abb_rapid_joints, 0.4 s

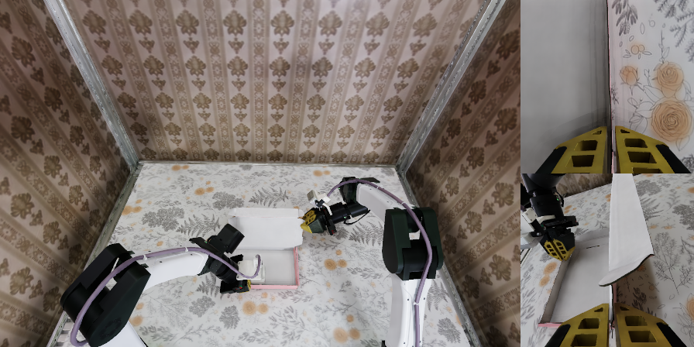R joints 5 125 94 -68 -66 -84, 375 -117 123, -15 90 -40, 96 5 -26, 2. L joints -37 97 49 -24 25 49, 221 55 27, -4 -50 -87, -100 0 5, 1. Camera -81 7 856, 67 2 -74, 3 -100 0
T_ROB_R: MoveAbsJ [5.4,125.3,93.9,-67.7,-66.3,-84.3], vmax, fine, tool0;
T_ROB_R: g_MoveTo 1.6;
T_ROB_L: MoveAbsJ [-36.5,96.9,48.7,-24.3,24.7,48.9], vmax, fine, tool0;
T_ROB_L: g_MoveTo 1.4;

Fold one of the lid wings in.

T_ROB_R: MoveAbsJ [6.9,106.6,67.6,-27.0,-59.7,-47.3], vmax, fine, tool0;
T_ROB_R: g_MoveTo 0.0;
T_ROB_L: MoveAbsJ [-36.4,97.0,48.9,-24.5,24.6,48.9], vmax, fine, tool0;
T_ROB_L: g_MoveTo 0.0;
